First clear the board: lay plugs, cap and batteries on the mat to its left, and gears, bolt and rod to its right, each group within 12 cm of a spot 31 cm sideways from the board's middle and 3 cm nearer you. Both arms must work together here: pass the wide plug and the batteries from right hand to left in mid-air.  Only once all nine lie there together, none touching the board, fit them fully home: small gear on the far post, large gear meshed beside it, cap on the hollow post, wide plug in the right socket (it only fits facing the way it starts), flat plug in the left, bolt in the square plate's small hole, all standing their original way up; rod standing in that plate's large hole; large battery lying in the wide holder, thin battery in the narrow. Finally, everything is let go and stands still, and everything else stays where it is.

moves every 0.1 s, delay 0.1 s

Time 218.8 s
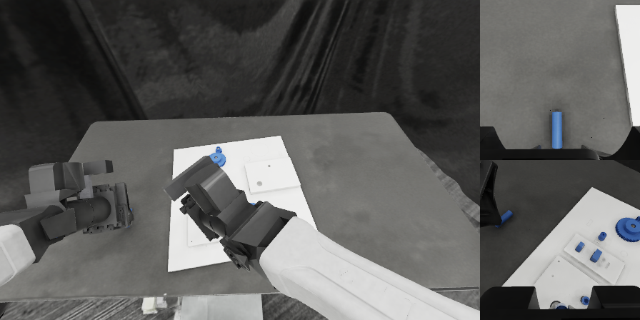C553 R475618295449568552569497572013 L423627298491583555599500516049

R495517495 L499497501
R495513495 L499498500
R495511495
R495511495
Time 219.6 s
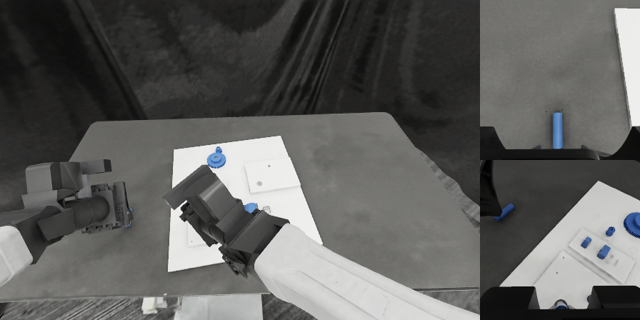C553 R474623293448568551568498573013 L423626298491583556599500516049

R501500502
R501499502
hold
hold
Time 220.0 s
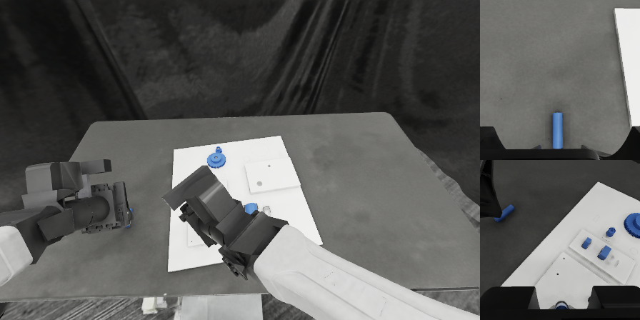C553 R474622293448568552569497573013 L423626298491583556599500516049

hold
R501501500 L499502501500500500486
R501502500 L499504502500500500486
R501503500 L497509505
R501505500 L497515508500499500505
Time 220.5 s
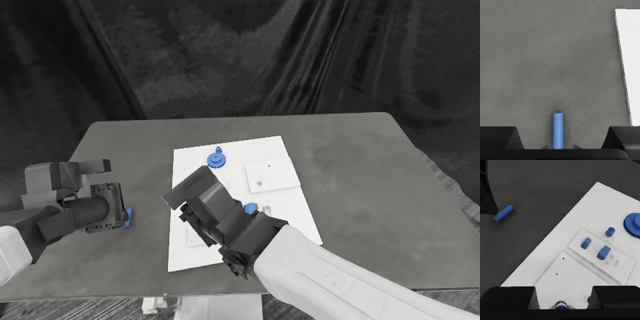C553 R474622293448568552569497573013 L423626299491582556599500516036

R501506500498500499490 L497520509
R501506500 L497525509
R501506500 L498527506496500500500
R500503499 L498523504496500500500
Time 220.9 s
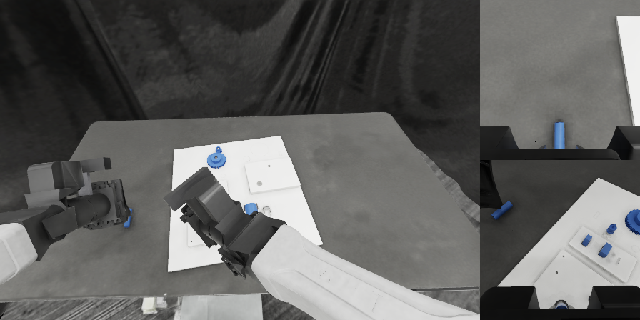C553 R474624293449569551569497573013 L422628302490581558599500517035

R500503499499500499490 L499521504497500500500
R500504499 L499519504
R501505500 L499520505497500500500
R501505500 L499519502496500499500
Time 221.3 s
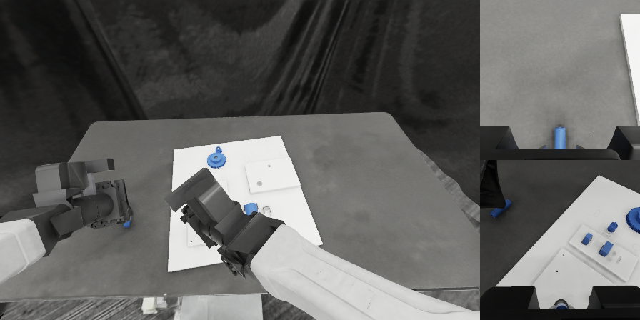C553 R474625293449570551569497572013 L421630303490581558599500517035

R501505500499500499490 L499517501496500499500
R501504500 L499514501497500500500
R501503500 L500512501
R501502500 L501512501
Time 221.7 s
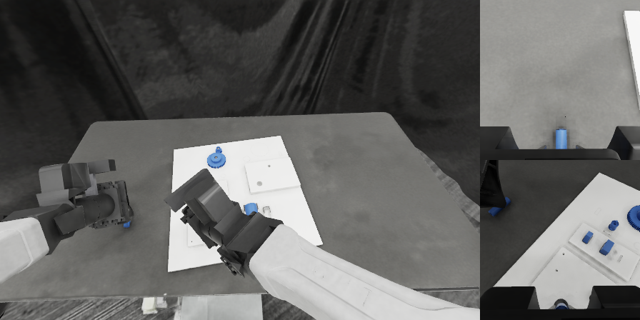C553 R474626293449570551569497572013 L421632304490581558599500517035

R501502500 L501512500497500500500
R501502500 L501511500497500500500
R500502500 L500506500
R500502499
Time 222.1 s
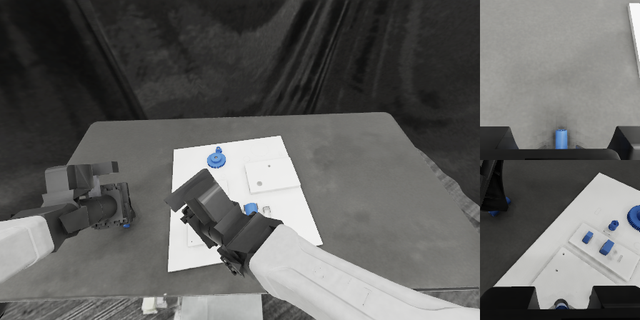C553 R474626293449570551569497572013 L421635303491583555599500517035

R500502499 L500498502
R500502500 L500498502
R500502500 L500498502
L499498502
R501502499 L499498502
R501502500 L499498502
R501502499 L500498502
R500502499 L500498502
R500502499 L499498501
R501502500 L499499501
R501502500
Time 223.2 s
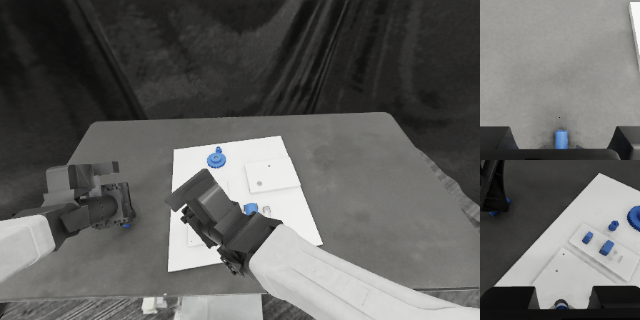C553 R474626293449570551569497572013 L421635303490583555599500517035

R501502499
R500502499 L500499500500500500464
R501500499 L499499500500500500464
R501496499 L500499499500500500479
R500497500 L500499499500500500489
